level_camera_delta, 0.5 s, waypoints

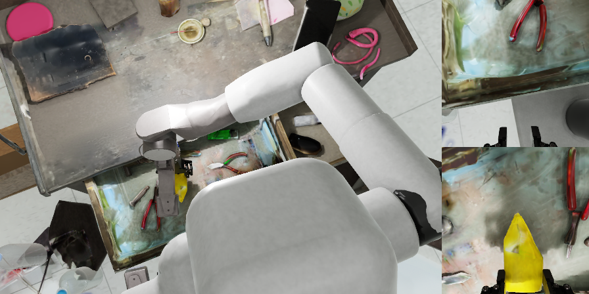R -112 1089 162, 6 99 -15, -100 6 -2, 40. L -172 1112 -100, -12 82 56, 98 0 21, 27. Camera 1050, 0 98 21, 100 0 0

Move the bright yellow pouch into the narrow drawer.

R497492503501500501490 L500500500500500500501
